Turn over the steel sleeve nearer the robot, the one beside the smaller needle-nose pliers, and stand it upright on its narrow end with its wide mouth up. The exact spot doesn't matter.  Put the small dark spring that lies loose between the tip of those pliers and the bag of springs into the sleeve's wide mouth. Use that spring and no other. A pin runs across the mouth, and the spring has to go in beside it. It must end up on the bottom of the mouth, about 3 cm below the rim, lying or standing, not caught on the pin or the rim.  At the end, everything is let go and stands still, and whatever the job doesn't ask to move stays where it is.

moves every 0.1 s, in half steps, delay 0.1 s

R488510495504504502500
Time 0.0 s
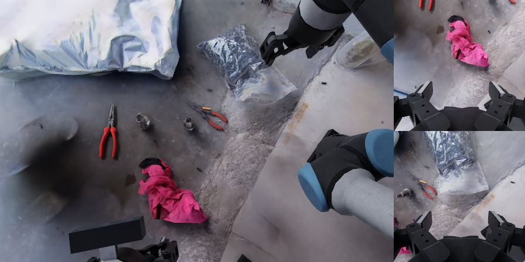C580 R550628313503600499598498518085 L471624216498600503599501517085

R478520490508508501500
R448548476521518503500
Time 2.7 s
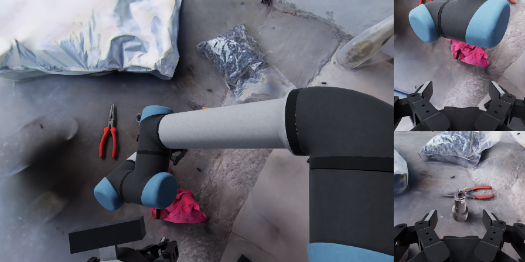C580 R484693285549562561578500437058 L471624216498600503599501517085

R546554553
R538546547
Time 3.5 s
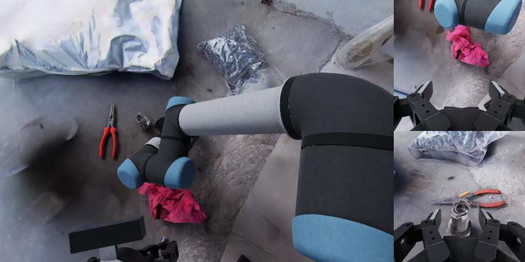C580 R492703294549562561578500437058 L471624216498600503599501517085

hold
R501500502500500500460 L500502503503502500500
R501500502500500500460 L501504507
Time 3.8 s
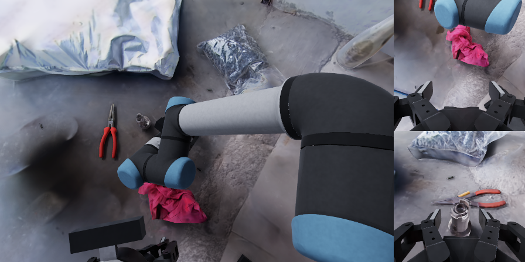C580 R492703294550562561578500437057 L471624217498600503599501517085

R501498502500500500460 L502512517508506501500
R500496500500500500460 L501516523511510501500
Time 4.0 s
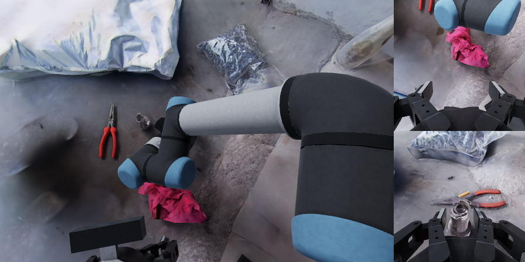C580 R493703295550562561578500437026 L471625218498600505599501516085

R500494500500500500474 L502524533518514503500
R500492500500500500476 L503526540520516501500
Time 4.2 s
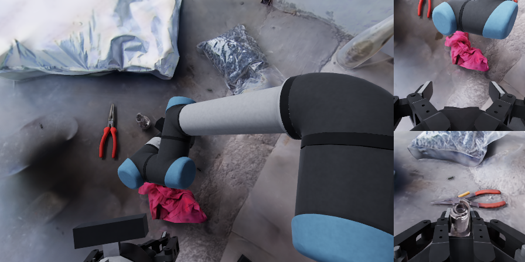C580 R493703295550561561578499437024 L471627220498599510599501512085

R498482501501500502476 L505532549525520502500
R497470500501500502476 L506536556530524501500
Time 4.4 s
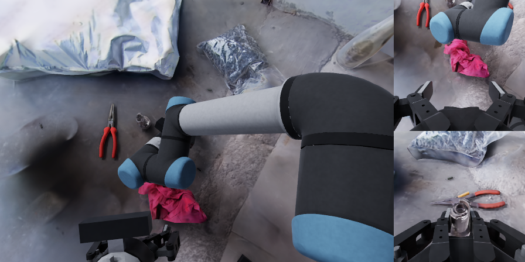C580 R493703295550561561578499437024 L471629225498598517600501506085

R497454500488500513490 L507540560531526499500
R496446498473500524490 L506540561533526498500
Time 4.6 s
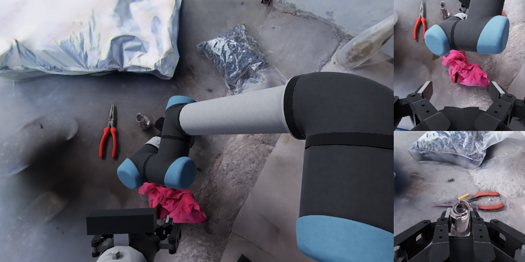C580 R493700294549562561578499437024 L472633230500596528600501498085

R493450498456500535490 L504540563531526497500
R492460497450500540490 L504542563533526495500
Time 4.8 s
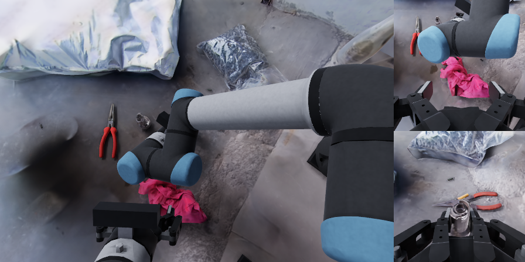C580 R492695294540578549578499437022 L472637238504592540599501488085

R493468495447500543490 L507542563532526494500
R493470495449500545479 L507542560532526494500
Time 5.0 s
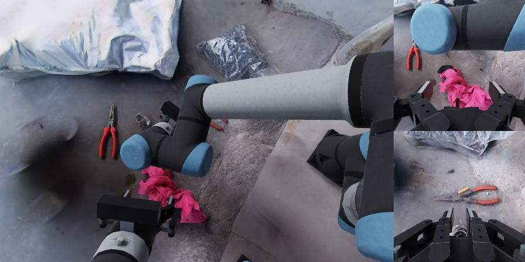C580 R492692294529589535578499437006 L473641243509587548598501480085

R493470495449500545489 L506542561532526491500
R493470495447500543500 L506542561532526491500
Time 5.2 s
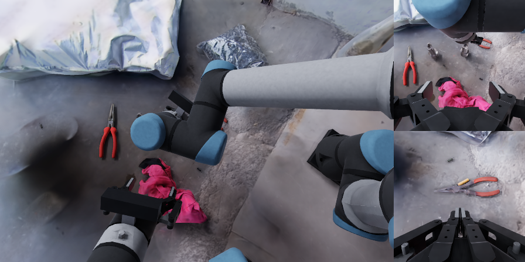C580 R491690293516597519578500437001 L473644249516581556596501472085

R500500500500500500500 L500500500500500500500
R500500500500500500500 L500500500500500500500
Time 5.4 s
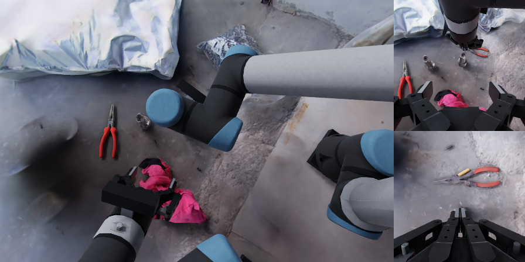C580 R492690293515598516578499438001 L474645250517581557596501471085

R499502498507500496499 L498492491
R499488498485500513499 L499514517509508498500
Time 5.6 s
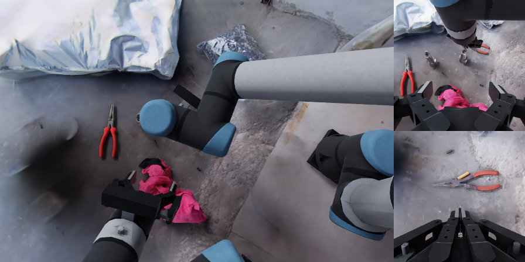C580 R492690293513598515578499437001 L473645250518580558595500470085

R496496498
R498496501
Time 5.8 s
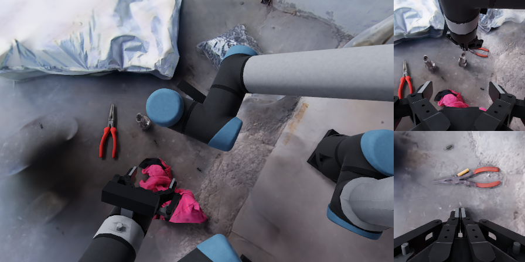C580 R492690293513598515578499438001 L473645250518580558595501470085

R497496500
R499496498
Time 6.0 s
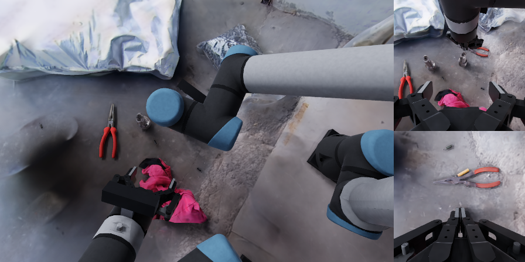C580 R492690293513598515578499438001 L473645250518580558595501470085

R499496498
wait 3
R497498497505500496540 L496496495
R496500495510500494540 L494492490
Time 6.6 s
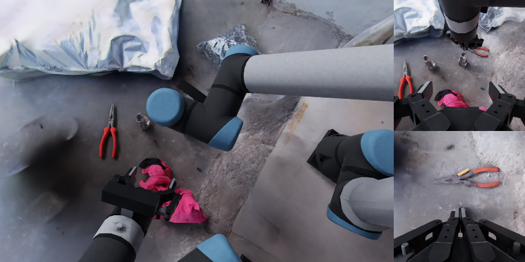C580 R491690293513598515578499438001 L473645250518580557595501469085

R491500492521500484540 L482484476500500497500
R491502489529500478540 L474476467
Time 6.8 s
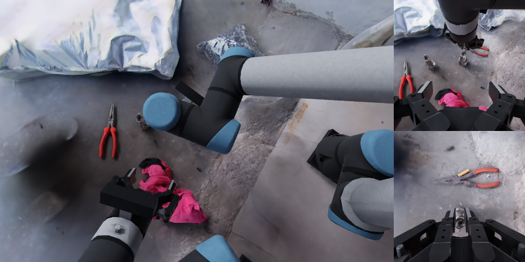C580 R491689292518596523578500438034 L472644248519580557595500469085

R488508486539500469531 L466472461
R488516486544500465518 L467472462
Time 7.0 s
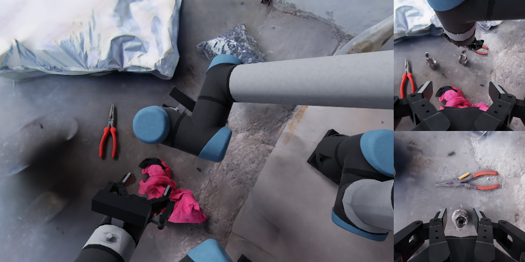C580 R490689291525592531578500437053 L469642245519580557595499469085

R492530491542500466505 L475478471
R496540495539500469500 L482482479
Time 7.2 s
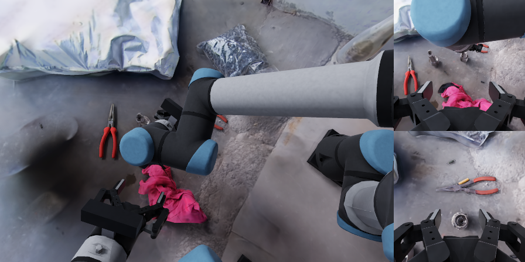C580 R489692290536581545578500437058 L466640242519580557595499469085

R501550502533500474500 L492490491
R503552503530500477500 L496494495
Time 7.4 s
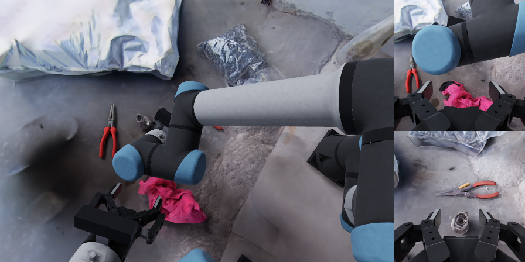C580 R489696290543573554578500437058 L466639241519580557595499469085

R504544505521500482500
R504538502518498484500
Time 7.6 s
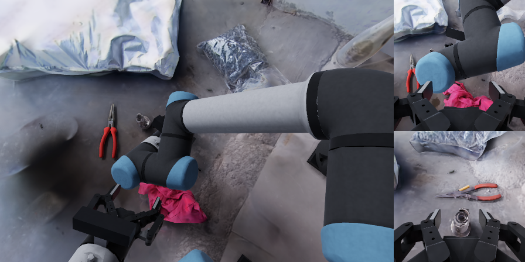C580 R489700291546567558578500437058 L466639241519580557595500469085

R501528502512498490500
R501522502511500491500
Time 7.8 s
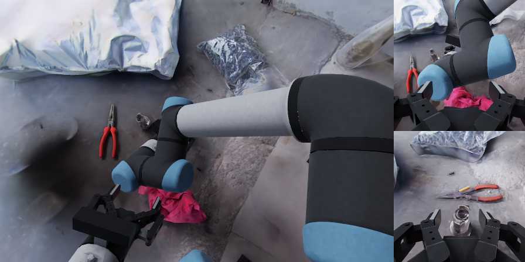C580 R489702291548563561578500438058 L466639241519580557595500469085

R501512502505500496500
R500508500
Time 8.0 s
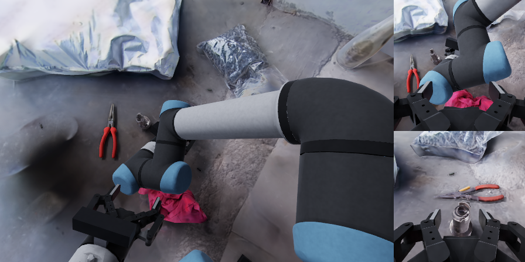C580 R489703291549562562578500438058 L466639241519580557595500469085

R502504499
hold
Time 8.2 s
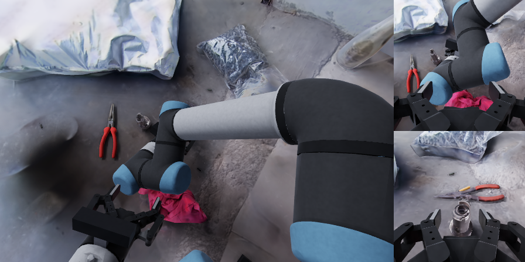C580 R489703291549562562578501438058 L466639241519580557595500469085

hold
hold
R502502499502500499460
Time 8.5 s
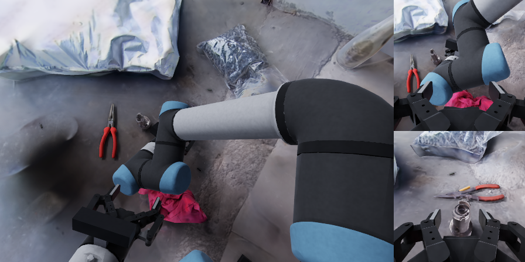C580 R489703291549562562578501438058 L466639241519580557595500469085

R503502497502500499460
R502500499500500500460
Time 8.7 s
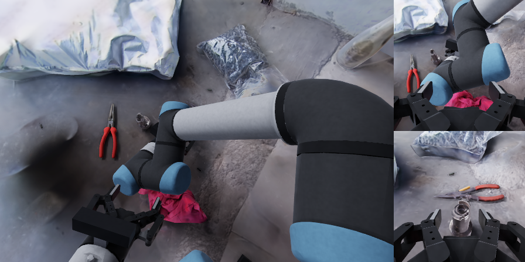C580 R489703291549561562578501438034 L466639241519580557595500469085

R500498500500500500460
R500496500500500500474 L500502500
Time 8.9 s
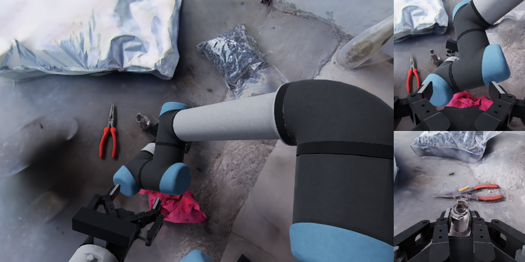C580 R489703291549561562578500438024 L466639241519580557595500469085

R501494502500500500476 L498502501
R500482500500500500476 L500502500
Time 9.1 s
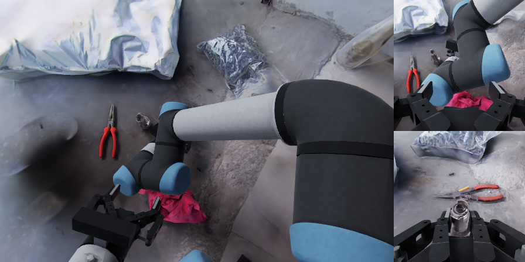C580 R490703291549561562578500438024 L466639241519580558595500469085

R500472500500500500476 L501502502
R498456501486500512490 L503502503
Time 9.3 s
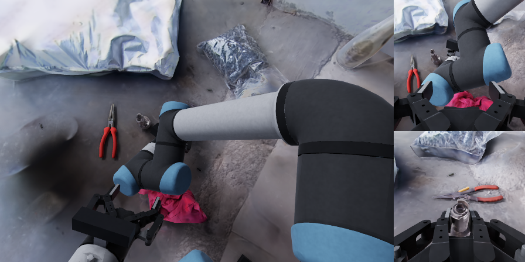C580 R490701291549561562578500438024 L466639241519580558595500470085

R497450503473500524490 L502504506502502499500
R497452503456500535490 L503510513506504498500
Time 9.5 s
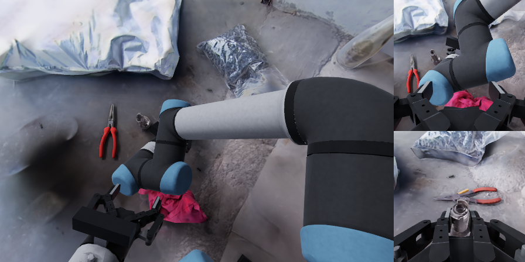C580 R490697291545568557579500438024 L466639241519579558595500469085

R498462501452500539490 L506516522507506496500
R498468501449500542490 L511524531510508496500
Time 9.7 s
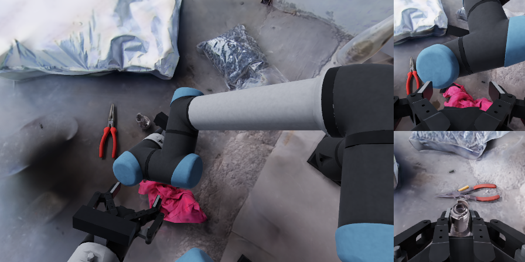C580 R490694291537581546578500438024 L466640243521578560595500468085

R498470501449500542490 L513528536512512495500
R498470501447500543490 L515536545518516493500
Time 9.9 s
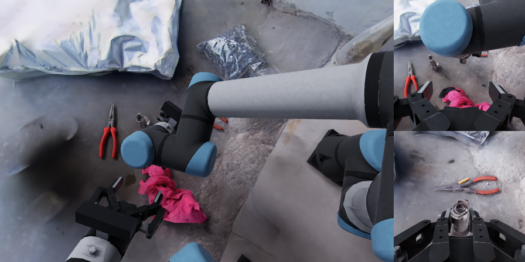C580 R489692291525591532578500438024 L467642246523575562594500465085

R498470501447500543490 L516538552519518491500
R498470501447500543490 L519542558521518490500
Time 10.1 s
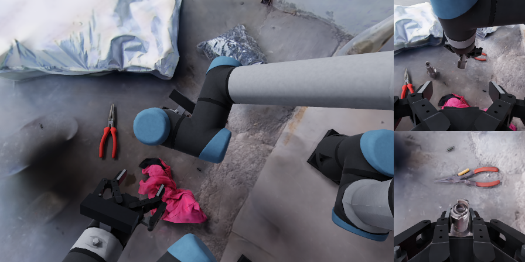C580 R489689291509599511578500438024 L469646252530569566591500459085

R497470503449500542490 L518542561521518490500
R497470503449500542490 L520544560519518489500
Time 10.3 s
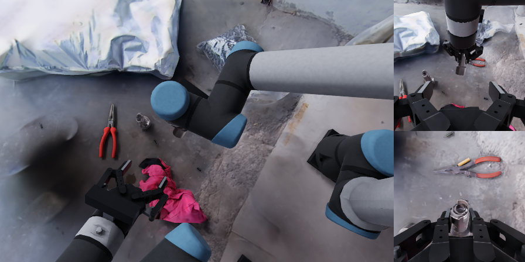C580 R489687291500600499579500438024 L470648256534565568589500455085

R497468503447500543490 L520542557519518489500
R498468501447500543490 L518536551516516488500
